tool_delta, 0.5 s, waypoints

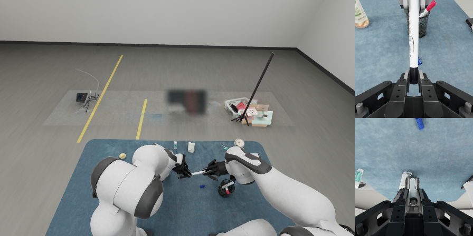R 204 915 419, -72 68 12, -16 1 -99, 17. L 109 994 438, 69 71 -13, -19 0 -98, 14. Camera 1124, 2 72 69, 100 -3 0

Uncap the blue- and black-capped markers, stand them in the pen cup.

R501499495500501500483 L486499498500500500486
